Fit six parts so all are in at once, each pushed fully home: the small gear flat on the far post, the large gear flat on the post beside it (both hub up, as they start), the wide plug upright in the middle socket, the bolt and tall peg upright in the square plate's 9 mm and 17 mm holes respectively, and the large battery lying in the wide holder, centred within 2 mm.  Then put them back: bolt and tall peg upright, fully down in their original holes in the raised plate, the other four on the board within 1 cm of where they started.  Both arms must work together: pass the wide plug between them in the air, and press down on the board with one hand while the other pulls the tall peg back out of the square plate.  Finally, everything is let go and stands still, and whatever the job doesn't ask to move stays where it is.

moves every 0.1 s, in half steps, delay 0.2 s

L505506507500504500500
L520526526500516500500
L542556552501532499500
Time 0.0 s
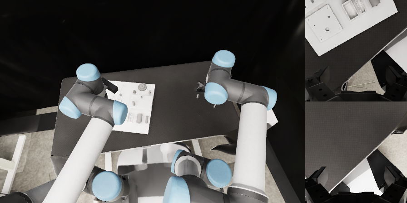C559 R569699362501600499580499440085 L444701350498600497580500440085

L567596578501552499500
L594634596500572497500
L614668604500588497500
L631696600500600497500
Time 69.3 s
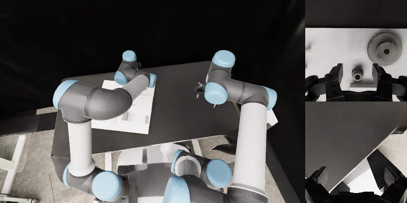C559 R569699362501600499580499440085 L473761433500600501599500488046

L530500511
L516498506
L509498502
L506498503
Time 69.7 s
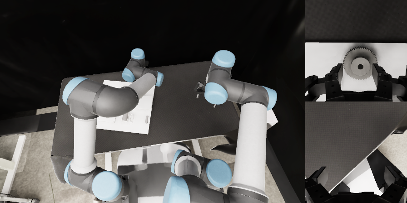C559 R569699362501600499580499440085 L481762437500600501599500488046

hold
hold
hold
hold
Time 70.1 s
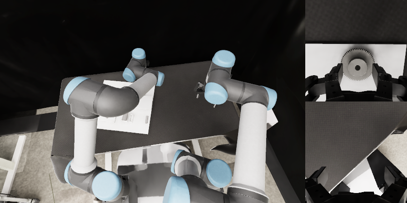C559 R569699362501600499580499440085 L483762437500600501599501488046

hold
L499508499
L499520499
L499526499
L499524499
L499518499
L499512499
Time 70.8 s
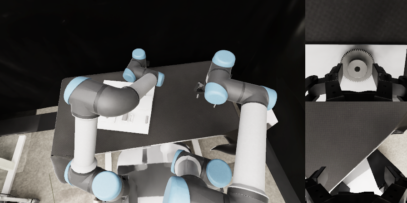C559 R569699362501600499580499440085 L483763438500600501599501488046

L499508499
L499506499
hold
hold
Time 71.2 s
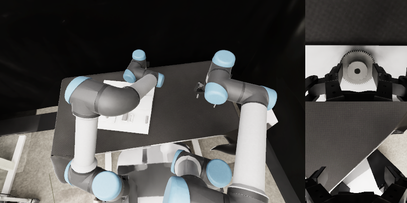C559 R569699362501600499580499440085 L483765437500600501599501488046

hold
hold
hold
L500498500499500499460
L500498500499500499460
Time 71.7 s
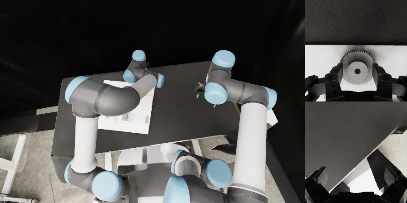C559 R569699362501600499580499440085 L483765437500600501599501488046

L500498500499500499460
hold
L501498501499500499468
L501498501500500500469
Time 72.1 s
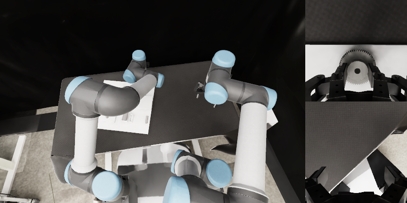C559 R569699362501600499580499440085 L483765437500600500599500488032

L501500501500500500469
L500500500500500500469
hold
hold
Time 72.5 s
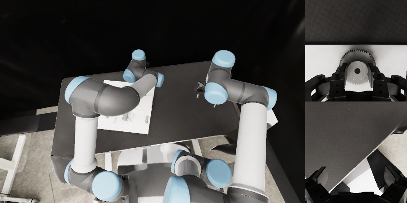C559 R569699362501600499580499440085 L483765437500600500599500488031

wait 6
L500494500
L500490500
L500474500
L500456500
L487436499
L473422497
L473434497
L479450500
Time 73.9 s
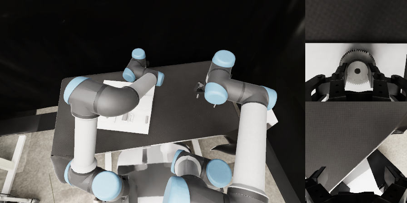C559 R569699362501600499580499440085 L482762437500600499599500488031

L486466501
L493478502
L497484503
L499488501
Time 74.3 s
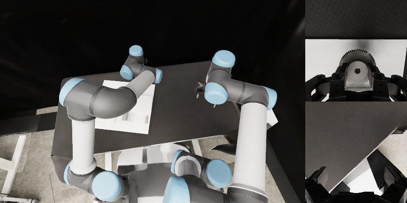C559 R569699362501600499580499440085 L479756436500600499599500488031

L500490503
L500492503
L501496501
hold
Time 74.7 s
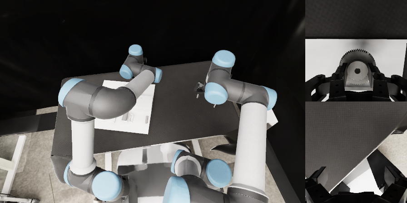C559 R569699362501600499580499440085 L479755437500600500599500488031

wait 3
L456508498504500498490
L355520487517500496490
L259528467525500496490
L280526468524500497490
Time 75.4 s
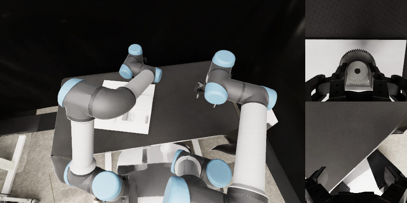C559 R569699362501600499580499440085 L478755437500600501599500488031

L287522458523500499490
L355516466516500501490
L407510475510500501490
L447506484507500501490
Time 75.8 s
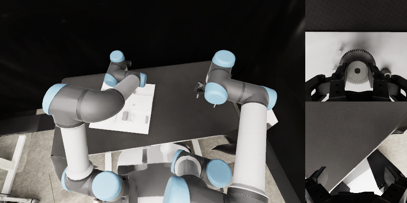C559 R569699362501600499580499440085 L453757434502599510599499488031

L473504491
L486502495
L491502498
hold
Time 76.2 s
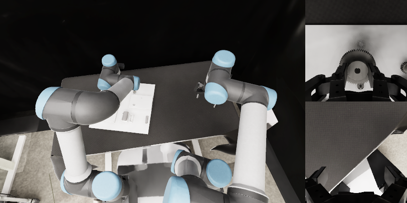C559 R569699362501600499580499440085 L445758432502599514599500488031

hold
hold
L504500501
L504500501
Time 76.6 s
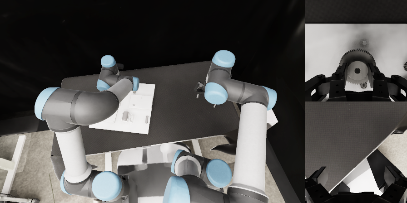C559 R569699362501600499580499440085 L443758431502599514599500488031

L504500501
L504500501
L504500501
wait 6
L500508500
L500514500
L500514500
L499514499
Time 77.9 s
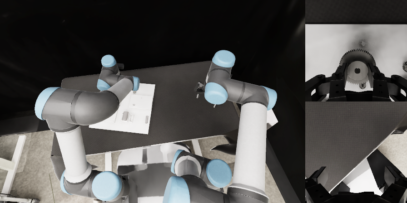C559 R569699362501600499580499440085 L444758431502599514599500488031

L500514497
L500512497
L500512497
L500510497
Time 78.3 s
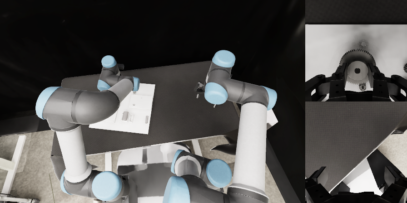C559 R569699362501600499580499440085 L444760432502599514599500488031

L499510499
L500508500497500500490
L500508500
L500508500492500500490
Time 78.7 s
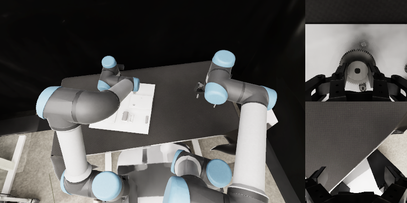C559 R569699362501600499580499440085 L444760432502599514599500488031

L500506503487500502490
L500508503485500502490
L500508503482500502490
L500510503482500502490
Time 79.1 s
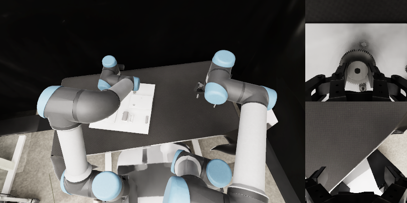C559 R569699362501600499580499440085 L444761432501599512599500488031

L500510503485500502490
L500510503486500501490
L500510500489500501490
L500510500492500500490
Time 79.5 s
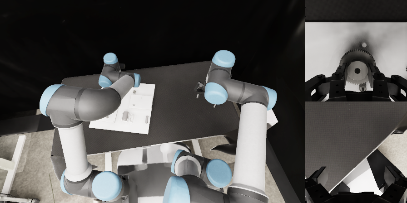C559 R569699362501600499580499440085 L444762432500600505599501488031

L500510500
L500510500
L499508499
L499508499
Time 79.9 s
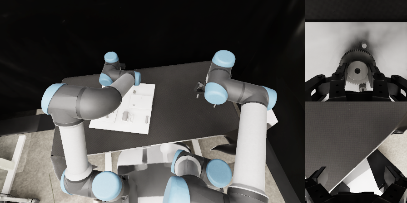C559 R569699362501600499580499440085 L444763432500600501599501488031

L499508499
L499508499
L499508499
L500508500
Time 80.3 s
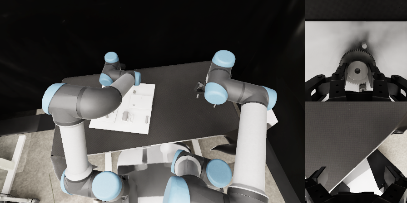C559 R569699362501600499580499440085 L444764432499600500599501488031

L500508500
L499508499
L499508499
L499506499
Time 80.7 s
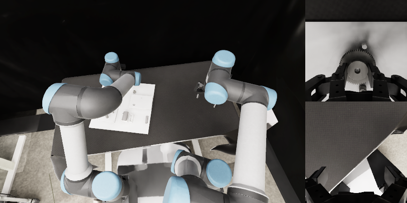C559 R569699362501600499580499440085 L444765432499600500599501488031

L499506499
L499504499
L499504499
L499504499
hold
hold
hold
hold
L500502500
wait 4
L500500500500500500514
L500500500500500500511
